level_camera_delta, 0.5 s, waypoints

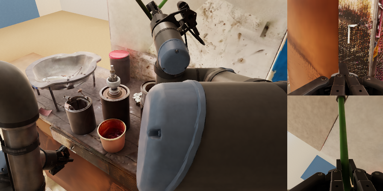R 45 208 761, -9 -10 99, 54 83 14, 14. L -328 797 572, 37 75 56, 40 -67 63, 0. Camera 759, 0 61 80, 100 0 0

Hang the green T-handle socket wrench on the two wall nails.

R718523545529562441486 L500500500
